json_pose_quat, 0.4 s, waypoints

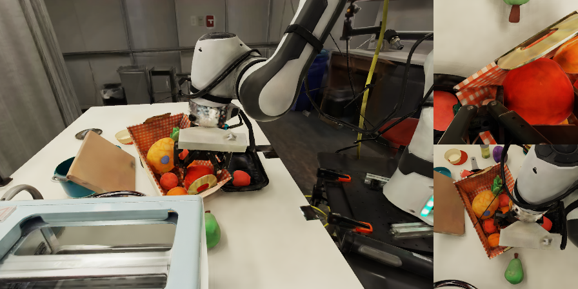R 557 113 73, 16 0 -99, 93 33 16, 73. Camera 391 572 434, 22 -85 -48, -97 -24 -2
{"arm": {"position": [0.557, 0.113, 0.073], "rotation": [0.066, 0.575, 0.814, 0.049], "gripper": 0.073}}

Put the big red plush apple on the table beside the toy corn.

{"arm": {"position": [0.558, 0.113, 0.073], "rotation": [0.065, 0.575, 0.814, 0.049], "gripper": 0.030}}
